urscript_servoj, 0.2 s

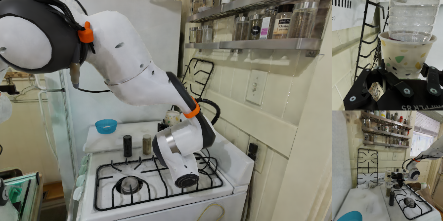R joints -38 41 26 -115 89 101 -154, 634 117 185, 37 92 12, -93 37 1, 71. Camera 252 -535 496, 45 83 -33, 89 -46 5
servoj([-0.6608, 0.7193, 0.4526, -2.0003, 1.5487, 1.7553, -2.6813])
rq_move(46)

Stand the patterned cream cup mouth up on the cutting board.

servoj([-0.6782, 0.6137, 0.4748, -2.0525, 1.5792, 1.7593, -2.6401])
rq_move(47)
